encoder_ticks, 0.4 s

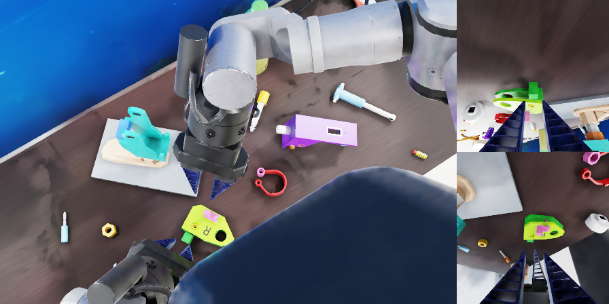R joints -71 -49 72 -94 -100 67 15, 294 -42 117, -23 32 -92, -77 -64 -3, 29. L joints -1 26 -33 -131 24 81 -76, 241 47 53, 22 -36 -91, 85 52 0, 27. Camera 136 6 878, 25 -15 -96, -52 -85 0
1236,1494,2866,974,914,2808,2214,29,2039,2348,1674,562,2326,2966,1181,27

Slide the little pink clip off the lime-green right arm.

1295,1485,2854,947,950,2777,2279,27,2039,2348,1674,562,2326,2966,1181,27
